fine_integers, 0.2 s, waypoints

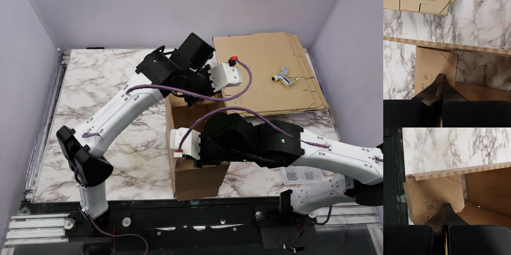R 113 8 287, 30 71 -63, 92 -6 38, 0. L 280 -29 294, 31 -58 -76, -95 -20 -24, 0. Camera -193 53 933, 50 -6 -86, -5 -100 4
11296,814,28654,-17470,-19458,-11712,0,27994,-2945,29392,20486,-18166,9612,0

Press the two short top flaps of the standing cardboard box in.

11809,424,27221,-17122,-20043,-10947,0,27082,-1807,27446,21512,-18088,8532,0
